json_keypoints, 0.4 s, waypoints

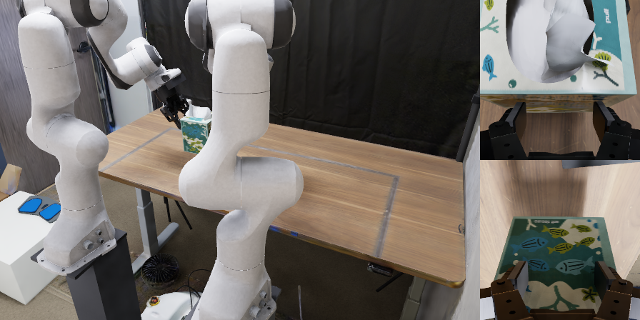R 499 84 195, -1 52 -85, -100 -4 -1, 56. L 492 223 193, 6 -52 -85, -100 -6 -4, 55. Camera -606 -544 764, 79 38 -48, 44 -90 0
{"right": {"points": [500.6, 21.1, 297.4, 536.6, 85.1, 195.2, 461.2, 82.4, 194.8]}, "left": {"points": [484.7, 286.0, 294.8, 454.4, 221.0, 191.4, 529.7, 225.2, 194.3]}}

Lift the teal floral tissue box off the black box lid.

{"right": {"points": [523.6, 106.5, 252.6, 556.4, 172.8, 150.8, 480.7, 166.2, 150.4]}, "left": {"points": [514.3, 340.5, 252.7, 479.0, 275.3, 151.0, 554.9, 278.3, 151.1]}}
